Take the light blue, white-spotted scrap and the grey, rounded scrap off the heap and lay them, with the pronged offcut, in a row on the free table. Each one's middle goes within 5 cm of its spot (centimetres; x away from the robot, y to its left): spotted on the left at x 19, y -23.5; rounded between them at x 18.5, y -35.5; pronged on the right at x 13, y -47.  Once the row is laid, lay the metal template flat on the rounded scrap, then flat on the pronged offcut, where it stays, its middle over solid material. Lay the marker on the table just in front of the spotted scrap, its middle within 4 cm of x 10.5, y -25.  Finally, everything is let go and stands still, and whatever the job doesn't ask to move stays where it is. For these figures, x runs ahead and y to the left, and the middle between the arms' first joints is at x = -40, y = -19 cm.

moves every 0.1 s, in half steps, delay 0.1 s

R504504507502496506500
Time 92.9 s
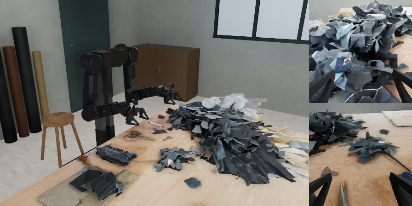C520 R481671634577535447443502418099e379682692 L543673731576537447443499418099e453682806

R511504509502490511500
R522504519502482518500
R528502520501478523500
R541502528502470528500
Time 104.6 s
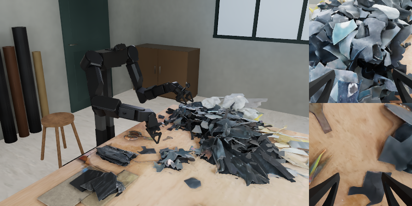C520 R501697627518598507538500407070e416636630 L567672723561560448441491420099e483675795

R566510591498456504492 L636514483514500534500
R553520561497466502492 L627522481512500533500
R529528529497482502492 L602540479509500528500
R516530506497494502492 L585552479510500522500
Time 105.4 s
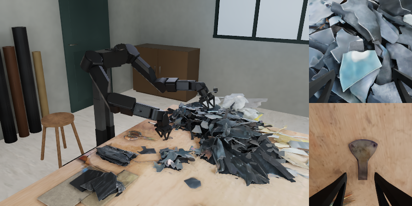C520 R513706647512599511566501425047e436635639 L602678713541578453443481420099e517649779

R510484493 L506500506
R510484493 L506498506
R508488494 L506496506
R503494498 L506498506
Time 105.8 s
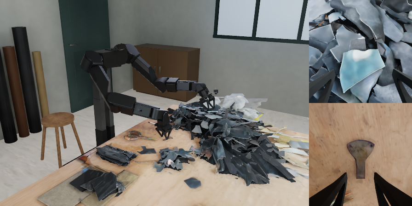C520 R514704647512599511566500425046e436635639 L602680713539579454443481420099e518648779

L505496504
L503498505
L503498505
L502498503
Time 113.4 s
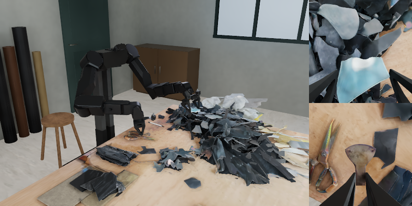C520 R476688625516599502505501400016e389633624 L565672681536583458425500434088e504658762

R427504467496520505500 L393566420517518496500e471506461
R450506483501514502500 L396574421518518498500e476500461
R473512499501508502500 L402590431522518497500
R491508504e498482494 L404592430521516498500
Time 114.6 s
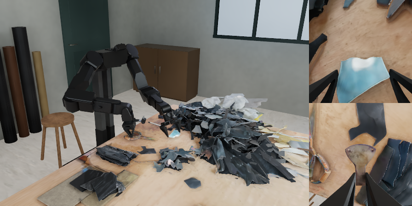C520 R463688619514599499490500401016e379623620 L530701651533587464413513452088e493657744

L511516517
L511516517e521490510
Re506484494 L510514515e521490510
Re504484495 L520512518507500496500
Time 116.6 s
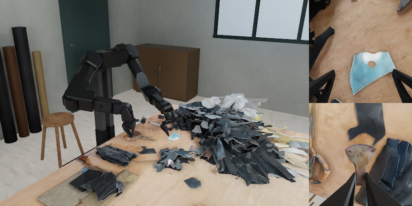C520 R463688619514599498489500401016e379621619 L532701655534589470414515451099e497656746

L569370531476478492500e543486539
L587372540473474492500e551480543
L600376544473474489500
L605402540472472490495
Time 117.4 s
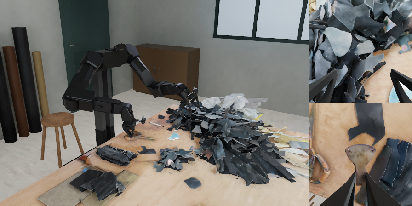C520 R463688619514599498489500401016e379621619 L569664670557571459439503421091e510650758

L608522524488478503500
L573532508493488504500
L545532496498494504500
L517522489
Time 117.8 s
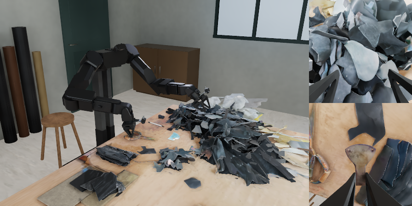C520 R463688619515599499489500401016e379621619 L589667675564567461449498414084e514644756

L499510488499498506500
L489496481
L488492479495502503500
L488492479495502503500
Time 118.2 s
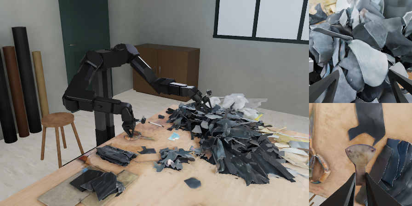C520 R463688619515599499489500401016e379621619 L591670676564568463451499413084e515643756

L488492479495502503500
L492494484
L497498492
hold
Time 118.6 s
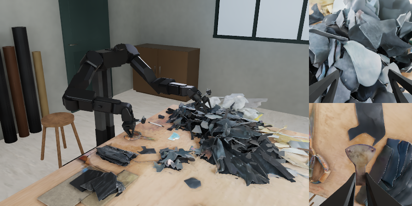C520 R463688619515599499489500401016e379621619 L590669673563568461450497413084e515642754

hold
hold
hold
L502508496
L504518492
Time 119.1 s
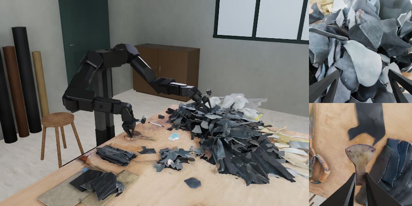C520 R463688619515599499489500401016e379621619 L590669673562568461450496413084e515642754

L507528486
L507530481
L508528483
L507524486
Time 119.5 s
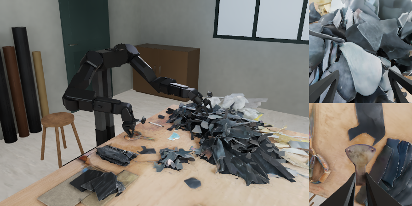C520 R463688619515599499489500401016e379621619 L592673670563567460450496414084e515639751

L502524496
L495522503504500502500
L493518504
L493518504
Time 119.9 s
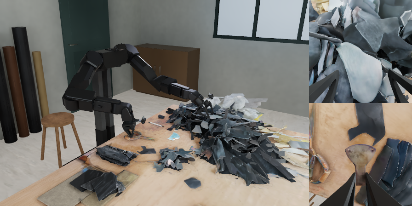C520 R463688619515599499489500401016e379621619 L593675669563568461450496413084e515636748

L493518504
L492520506
L492520506
L492518506
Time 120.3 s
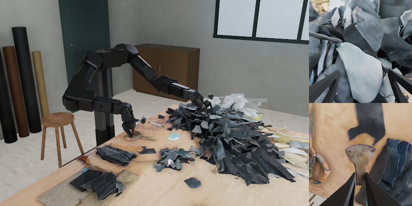C520 R463688619515599499489500401016e379621619 L593675669563568461450496413084e515636748

L493516504503500501495
L494518506503500501495
L493516504503500501492
L492514503501502502492
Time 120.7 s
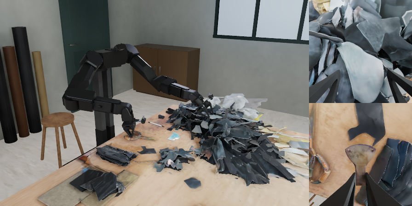C520 R463688619515599499489500401016e379621619 L593676670563567462451496413080e515637748

L493514500501502502492
L492514498502502503492
L489512495502502503492
L488512493501502502493
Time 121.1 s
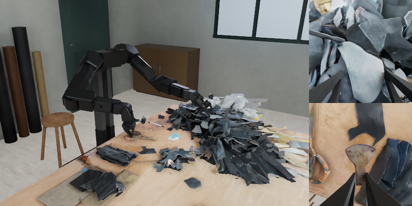C520 R463688619515599499489500401016e379621619 L594676671564567462451497413069e515637749

L487510492
L486510490
L486510490
L486510490
L486510490499502503495
L486510490499502503495
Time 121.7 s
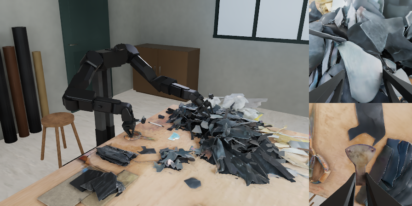C520 R463688619515599499489500401016e379621619 L594676671564567462452497413065e515637749

L485510488499502503492
L485510488501504502492
L484510487501504502495
L484510487499504503495
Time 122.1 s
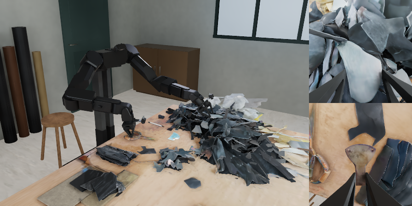C520 R463688619515599499489500401016e379621619 L594676671564567463452497412062e515637749

L487504485499504503506
L490496482
L492492481
L494486480
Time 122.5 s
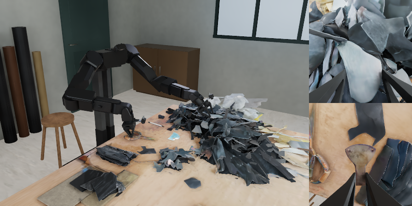C520 R463688619515599499489500401016e379621619 L594676671564567463452497412062e516637749

L494480480
L492474481e508482494
L489464483e507488500
L487458485
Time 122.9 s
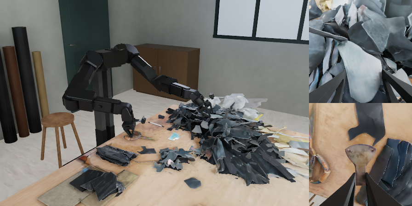C520 R463688619515599499489500401016e379621619 L594675672562569463452496412062e516636749

L488452486497504495500
L496456501
L503464505498498494500
L512474507500498493500
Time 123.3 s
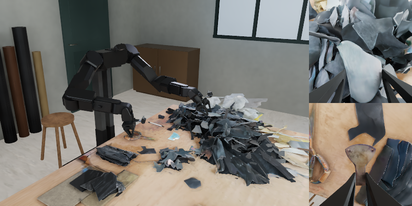C520 R463688619515599499489500401016e379621619 L589671669560570461450495414062e516637750

L514484510
L515486512
L515486512
L515486512
L514488510
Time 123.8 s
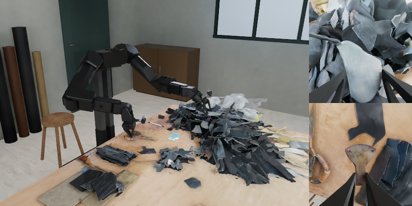C520 R463688619515599499489500401016e379621619 L590669669561569461450495414062e516637750

L512490507
L507490503
L503492501
L503492498
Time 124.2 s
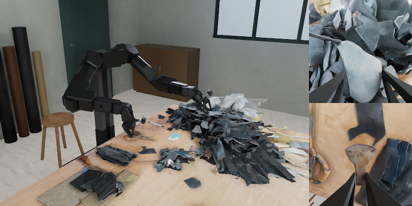C520 R463688619515599499489500401016e379621619 L591669670562569461450496413062e516637751

L503494498
L502496499
hold
hold
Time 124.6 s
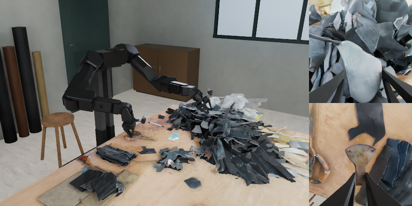C520 R463688619515599499489500401016e379621619 L591668670562568461450496413062e517637751

hold
L487500495500502500500
L473498489500506500500
L446498474498514497500
L423508468501518497500
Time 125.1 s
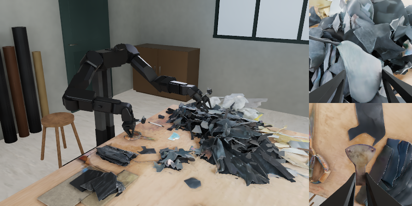C520 R463688619515599499489500401016e379621619 L590666669562568461449497414062e516637751

L395520460501522497500
L382514447499526496500
L369514439497528495500
L362518432497530495500
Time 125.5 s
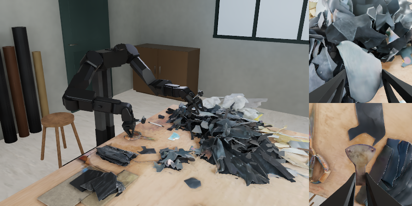C520 R463688619515599499489500401016e379621619 L573668663559566454438501422062e511646753

L355530429496530498500
L358540432497528499500
L363552440500526500500
L366558441500526500500e457528483
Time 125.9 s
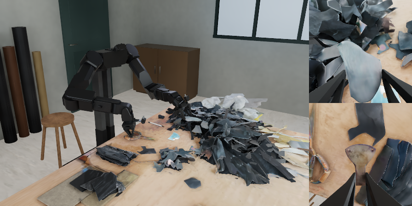C520 R463688619515599499489500401016e379621619 L550674652553564444425504434062e504653752

L369564442500524500500e458524480
L372570446500522500500
L373576448499522503500
L375588454504520502500
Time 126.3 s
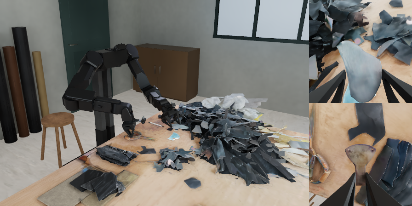C520 R463688619515599499489500401016e379621619 L529683641546561435416506446061e497657748

L405588467505514504500
L426588476503510505500e469506475
L456576491503504505500e483500482
L473566499507504503500
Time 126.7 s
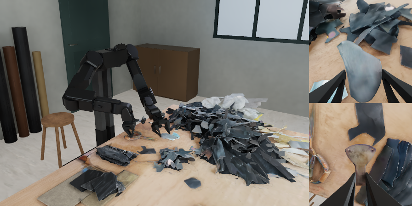C520 R463688619515599499489500401016e379621619 L515696635541560431412507454061e490659744

L482540498
L478530496502500506500
L476520492500500507500
L473518492500502507500
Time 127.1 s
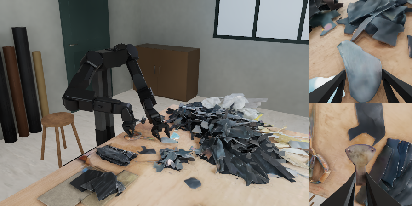C520 R463688619515599499489500401016e379621619 L515702636541561433412509454061e490659744

L477514494500502507500e500494490
L479514495e503492491
L489506495
hold
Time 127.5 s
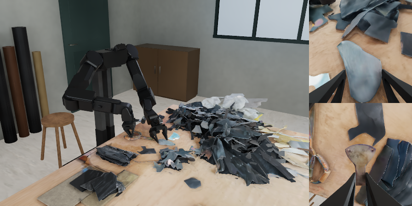C520 R463688619515599499489500401016e379621619 L511705635538562432411506456061e489659743

L496502498500500500522
L494504499501500502522
L494504499501500502515
L497502499
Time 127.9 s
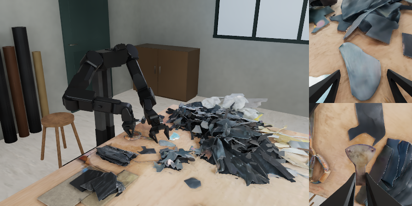C520 R463688619515599499489500401016e379621619 L512704635539562432411507455081e490658742

hold
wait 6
R516502506503504501500 L497484502
R531504510503508501500 L495468503
R561508522503512498500 L495432511496500498500
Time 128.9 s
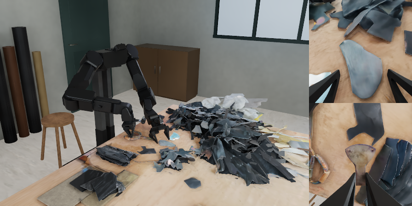C520 R463688618514599498487500401016e381622620 L512704635539564434411506455082e490658743

R582514532505516497500 L504412527495498496500
R601518535505520497500 L519402560491494494500
R611520536505526497500e610532517 L522406586489490495500
R621520539506528498500e622526524 L525418609488486496500e538522600
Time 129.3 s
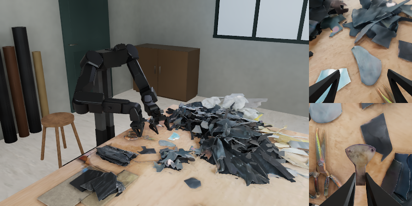C520 R478690624516599498473503404016e394628622 L514689643542563435414507450082e495659750

R620520542507526500500 L528428616488484496500e532518601
R618524539506528498500 L527432619489486495500
R611528536504528499500 L527438622491484497500
R583542523503522501500 L535446626489484495500
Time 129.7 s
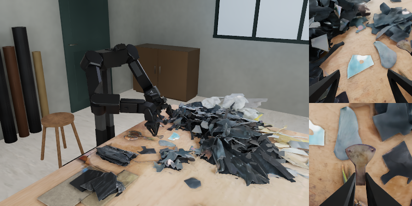C520 R501693632518598500455508411016e416633628 L520677665551560438420506440082e501662768

R561554515503516501500 L543448628489482495500
R523558502502510503500 L547460634492482496500
R505552497502508503500 L545464631491484497500e492506617
R497538499 L547470634491484497500e485504621
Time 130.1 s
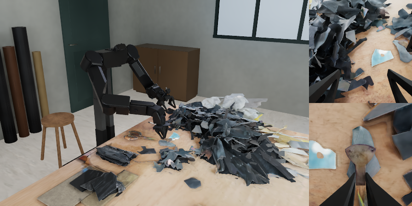C520 R512700634519598498448509415016e428636635 L529670689560556442428504430082e504663788

R495536511 L549476636493482497500
R498530518 L550478635495484496500
R499524513 L554476633494484494500
R498520511 L546482621495484496500
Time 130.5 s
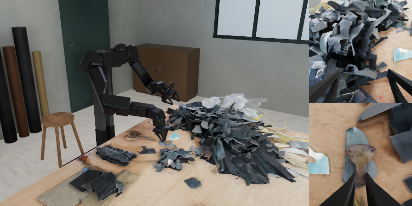C520 R512703633519598498446508416016e428637636 L539667714566553447437502423082e501661810

R498520511 L538482607495486496500e473478593
R497518514 L525482577495492496500e475486567
R497516514 L517488561498494497500
R498516516 L508490533
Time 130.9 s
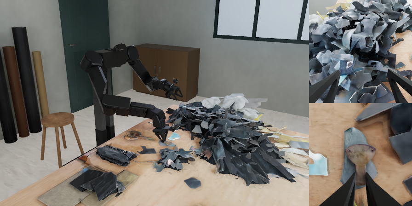C520 R512704632519598497446508416016e428637636 L546665731571551451443500418082e498658825

R500514514 L502490518
R498512511502498503520 L497492507
R498506504501500502520 L499492506
R499504498500500500514 L499494506
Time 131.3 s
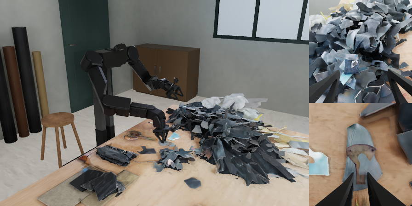C520 R512705634518598499447509416028e429638637 L547665734572550452444500417082e497657828

L499494506
L497496507
L499498506
hold
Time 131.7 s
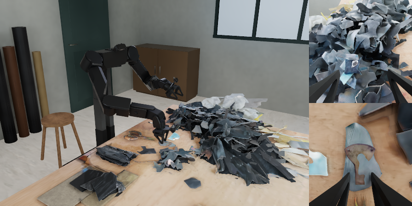C520 R511706634518598499447509416035e429638637 L547664734572550452444500417082e497657828

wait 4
R501504502499500498500
R502508503495500496500
R501510504
R500512507498498497500
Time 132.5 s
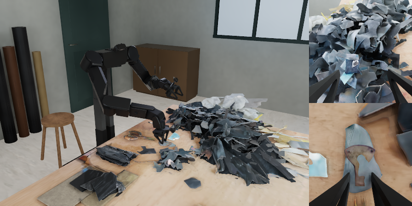C520 R512706634520598498447509416035e428639637 L547664734572550452444501417082e497656829

R498512508
R495512511
R494512509
R494512509
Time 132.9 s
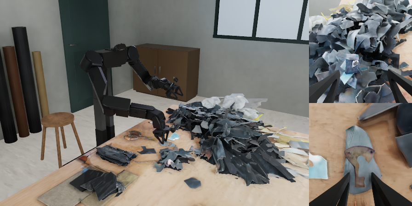C520 R513706633522598497446509416035e428639637 L547664734572550452444501417082e497656829

R494512509498498501465
R494512509499498503465
R493512512499496503478
R495510511501496502485
